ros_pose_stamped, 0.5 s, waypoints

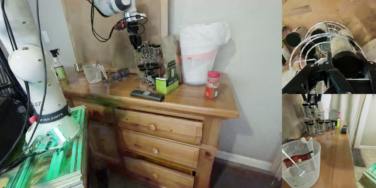R 488 303 215, 12 1 -99, -12 99 -1, 45. Camera 214 -590 360, 25 86 -45, 94 -33 -10
pose: {position: {x: 0.4882, y: 0.3034, z: 0.2146}, orientation: {x: -0.059, y: 0.996, z: 0.000, w: 0.061}}
gripper: {position: 0.0447}

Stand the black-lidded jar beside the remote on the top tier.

pose: {position: {x: 0.4869, y: 0.3018, z: 0.2114}, orientation: {x: -0.049, y: 0.996, z: 0.002, w: 0.069}}
gripper: {position: 0.0041}
